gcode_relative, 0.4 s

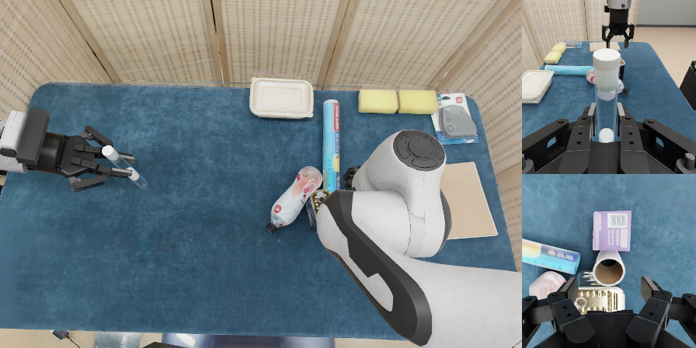R 493 -176 143, 0 0 -100, -94 -35 0, 72. L 470 317 262, 12 -90 -43, -99 -14 1, 21. Camera 280 14 868, 34 4 -94, 16 -99 1

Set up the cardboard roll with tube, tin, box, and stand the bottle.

T1 G91 G1 X0.9 Y-3.1 Z-46.4 A0.0 B0.0 C0.0 S72.1
T2 G91 G1 X0.0 Y0.0 Z0.0 A0.0 B0.0 C0.0 S0.0
